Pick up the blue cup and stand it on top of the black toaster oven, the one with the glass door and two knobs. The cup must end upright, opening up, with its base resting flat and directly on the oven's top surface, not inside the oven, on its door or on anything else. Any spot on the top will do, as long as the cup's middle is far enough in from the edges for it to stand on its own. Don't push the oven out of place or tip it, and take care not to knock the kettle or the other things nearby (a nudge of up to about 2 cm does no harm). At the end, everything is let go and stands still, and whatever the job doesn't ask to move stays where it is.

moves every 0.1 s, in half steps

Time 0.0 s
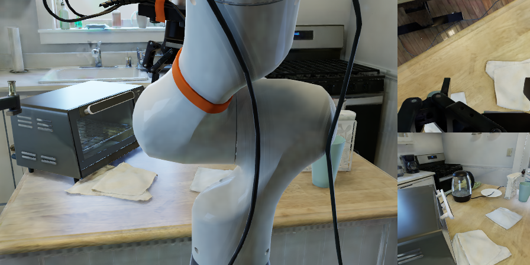C518 R487550462485598486406490533088e509457355

R524502507502500499495
R549504515502498499495
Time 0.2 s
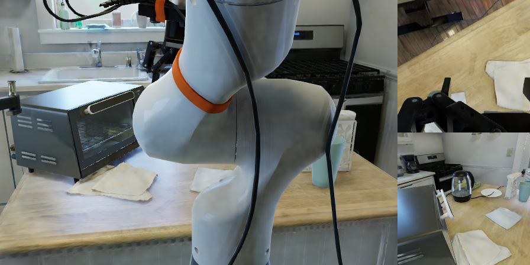C518 R488550462485598486406490533085e509457355

R577508525504496500491
R597512532504496500495
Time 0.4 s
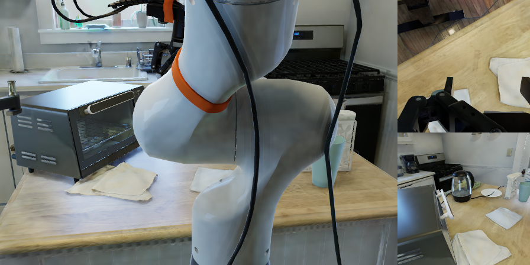C518 R493551463485598487406490533080e509457356

R600512535
R600514535504496498496
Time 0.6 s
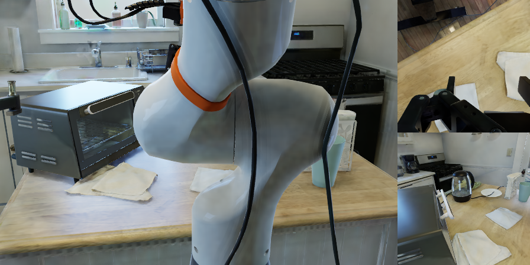C518 R500552465484598488406489533077e510457357

R599512538504494498500
R598508539505494497500
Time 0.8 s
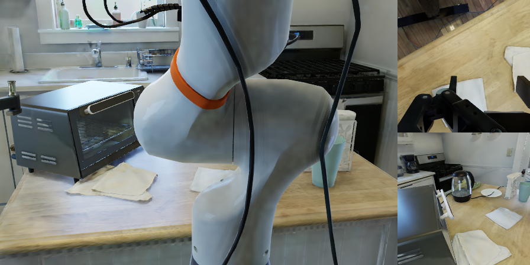C518 R507553467484598489406489532073e510456359

R599508541505494497495
R601508541505494497495
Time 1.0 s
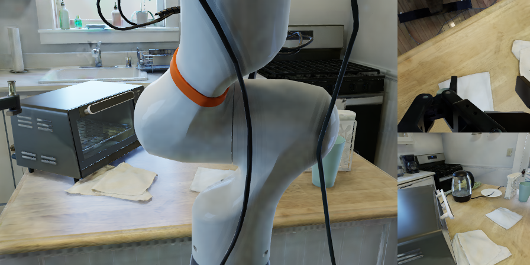C518 R512554469485598490406488531072e510456361

R600508540504494498500
R601510541504494498495
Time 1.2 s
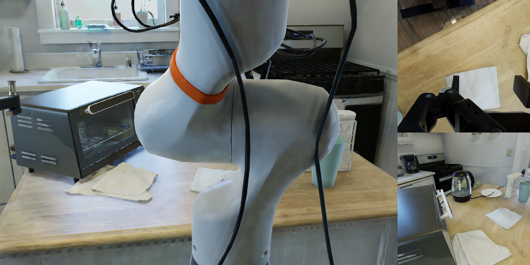C518 R520555472485598491405488530067e511455364

R601510541504494498495
R601512541505492497500
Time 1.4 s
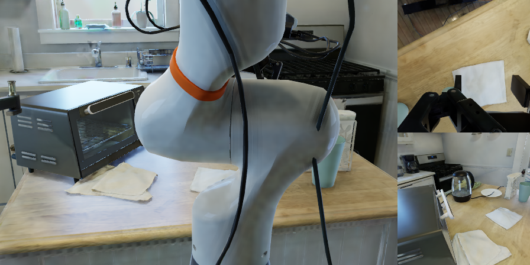C518 R527556474485599492405488529063e512455367

R603512540505492497500
R603514540505492497500
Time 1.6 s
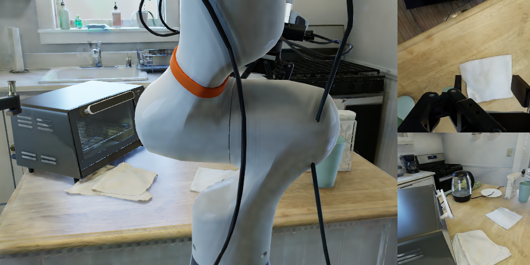C518 R534557476485599494405487527063e514455370

R603514540504494498500
R603514540504494498491
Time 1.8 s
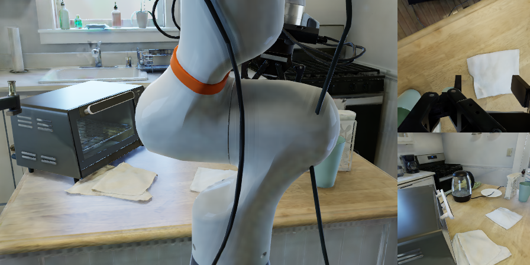C518 R540558478485599495404487526062e515455374

R606516541504494498491
R606516541505492497493
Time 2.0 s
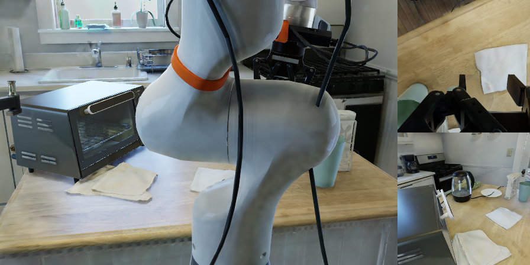C518 R547560481485599496404486525054e516455378

R606520541504492495495
R606520541504492495495
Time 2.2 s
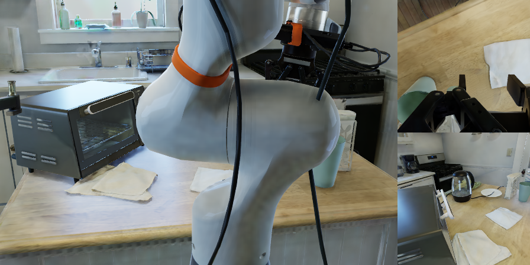C518 R554561483486599498404487523051e518455382

R603520540504494498495
R603522540504494498495
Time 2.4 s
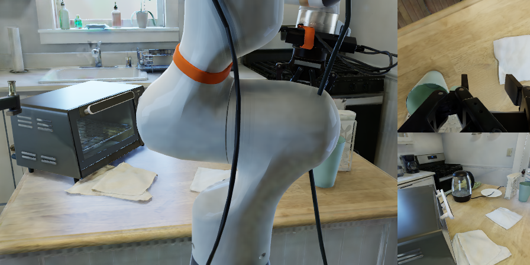C518 R559562484486599498403487522049e519456385

R604524542504494498495
R600526544504494500495
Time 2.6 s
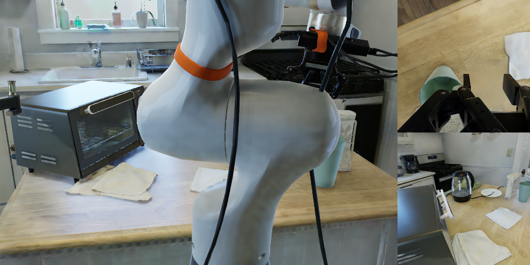C518 R568565487487599499403488521044e522457390

R599528545505494502500
R597530546505496502500
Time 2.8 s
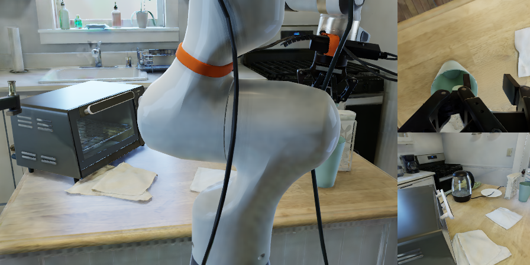C518 R573566488487599499403488520044e523458394

R593528543505496502500
R572522537
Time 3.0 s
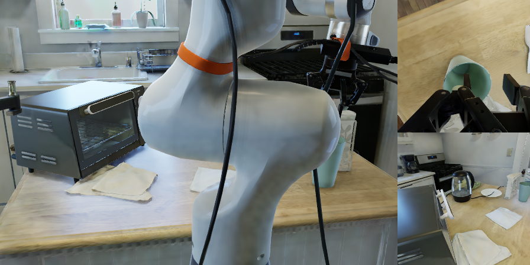C518 R581569491487599500403487519044e526460399

R561520533
R553516531
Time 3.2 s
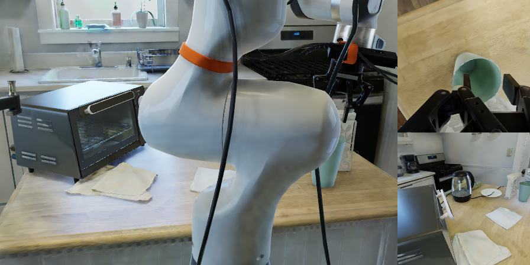C518 R585571492487599500403487519044e528461403

R549514528
R544512524
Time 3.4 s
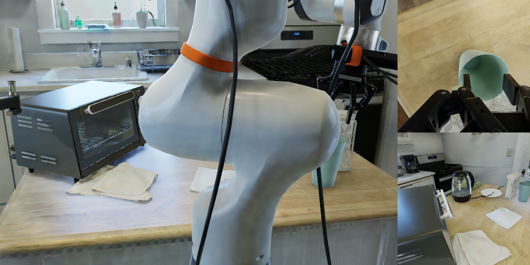C518 R588572494487599500403487518044e529462405

R541510521
R534508518503498501500
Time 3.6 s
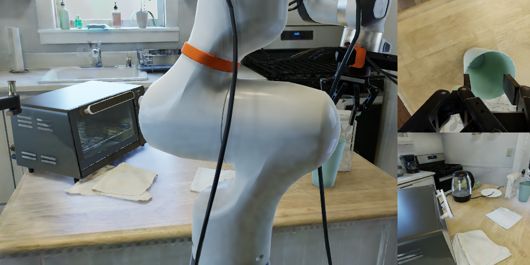C518 R590573495487599500403487518044e530463407

R530506518
R527504517
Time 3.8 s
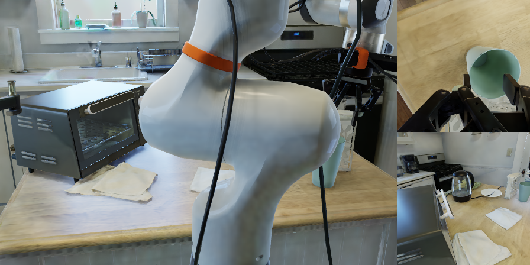C518 R591574495487599500402488518044e531464408

R526504515
R526504515
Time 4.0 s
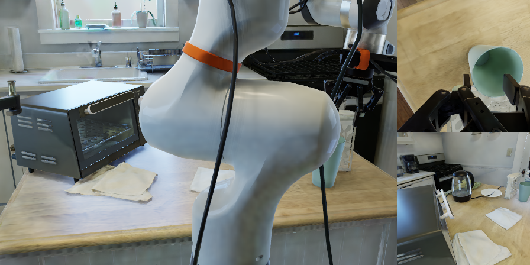C518 R593574496488599501402488518044e531464409

R522502511
R516500509
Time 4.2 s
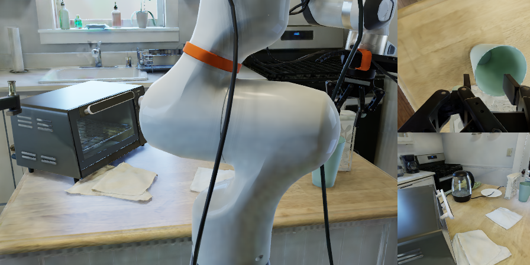C518 R594575496488599501402488518044e532465409

R512500510
R509498509
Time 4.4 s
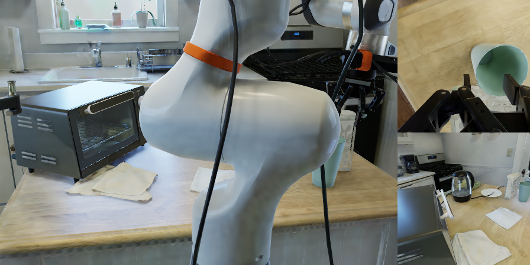C518 R594575496488599501402488518044e532465410

R508496507
R507498505
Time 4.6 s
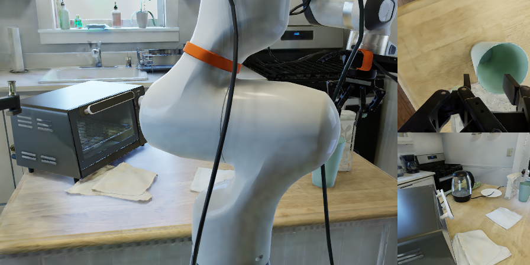C518 R595575497487599501402487518044e532465410

R505498502
hold
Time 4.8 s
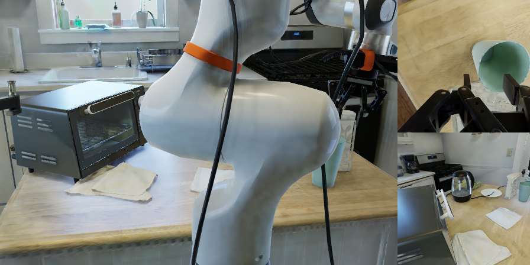C518 R595575497487599502402487517044e532465410

hold
hold
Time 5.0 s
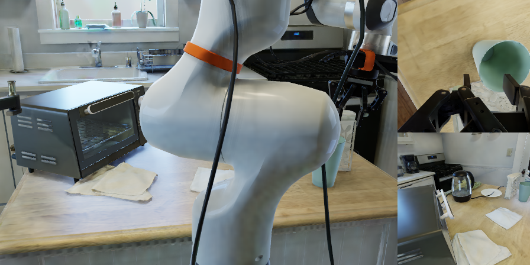C518 R596575497487599502402487517044e533466410

R496500497
R496498497
hold
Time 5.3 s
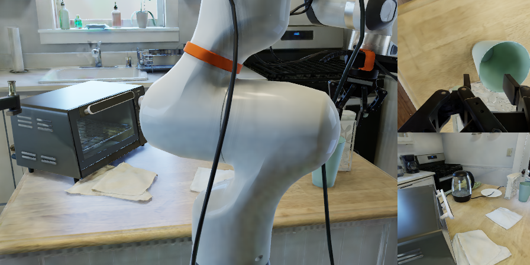C518 R595575497487599502402487517044e533466411

hold
hold
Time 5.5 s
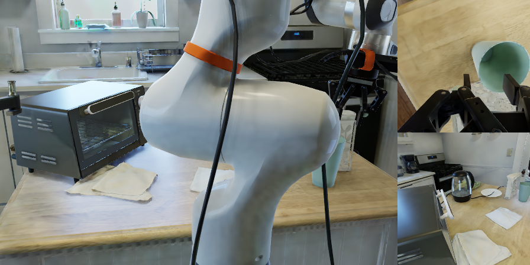C518 R595575497487599501402487517044e533466411

hold
R500526500
R500554500
R498582501
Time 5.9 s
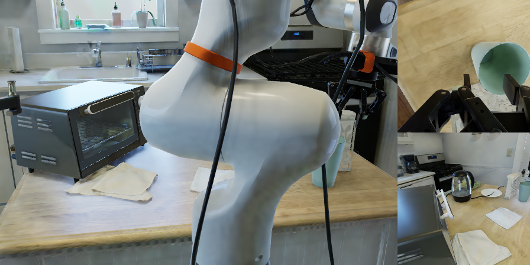C518 R595577497486599501403486517044e533466412

R496602502
R499582503
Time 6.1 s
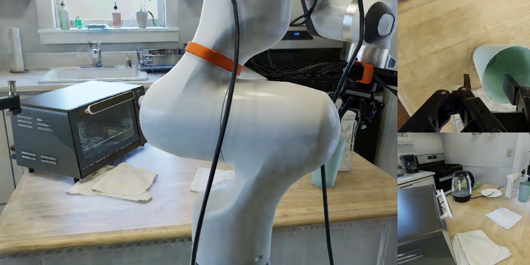C518 R595582497485599500403486518044e534468414

R496564502
R497546504507500496500
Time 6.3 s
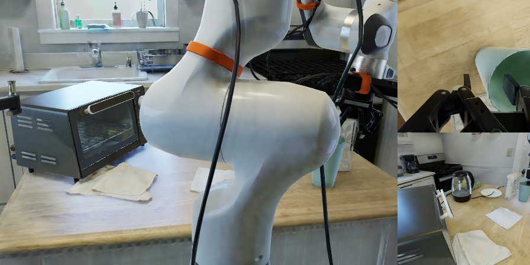C518 R594588497485599499403486518044e535470416

R497526504507500496460
R498514501507500496460
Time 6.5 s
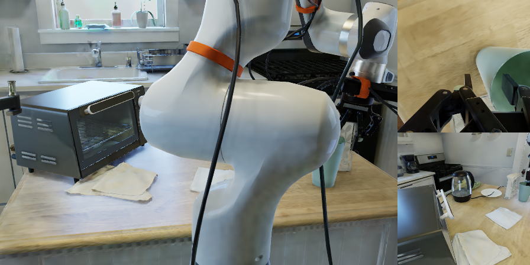C518 R594591497485599500403486518036e535470417

R498508501505500497460
R498504501505500497469
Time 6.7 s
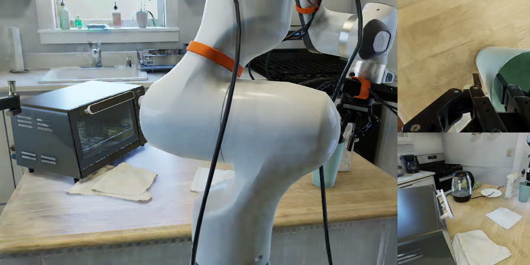C518 R594591497485599500403486517017e535470417

R498504501504500495479
R498504501504500495488
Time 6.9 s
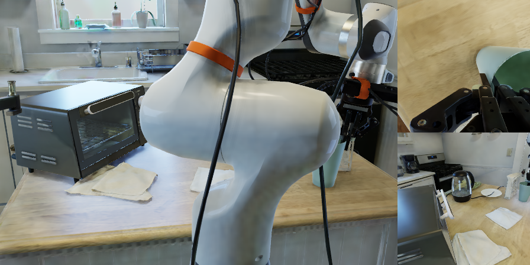C518 R594591497486599501403486517004e535470417

R497504499
R496504497
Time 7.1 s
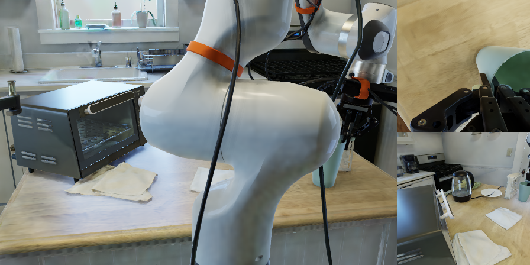C518 R594591498486599501402486517004e535470417

R498504496
R498504496
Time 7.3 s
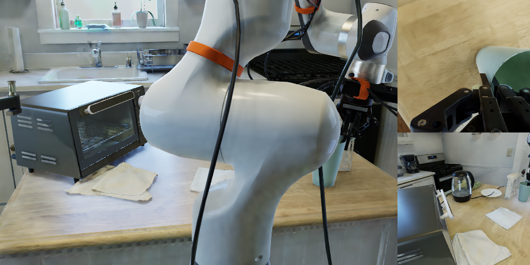C518 R594591498486599502402486517004e535470416

R498504496
R499504498
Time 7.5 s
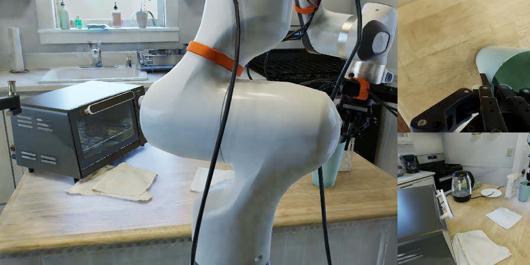C518 R594591497487599502402486517004e535470416

R499504498
R496486497
R495466496
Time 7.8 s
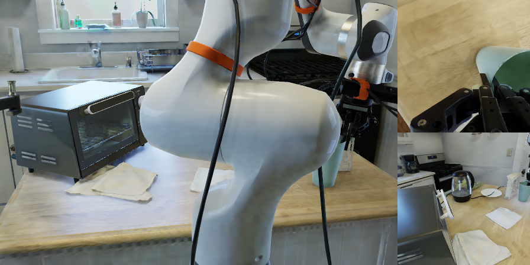C518 R594591498487599502402487517004e535469416

R484430488
R474396480
